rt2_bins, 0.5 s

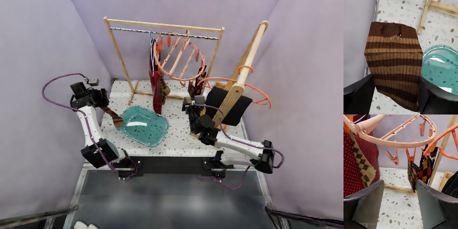R 270 -94 380, 98 9 15, 9 -100 2, 52. L 320 441 272, 74 9 -66, 13 -99 1, 63. Camera -169 8 973, 49 0 -87, 1 -100 1

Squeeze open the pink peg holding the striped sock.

0 128 128 128 127 128 128 105 148 132 89 126 146 127 190
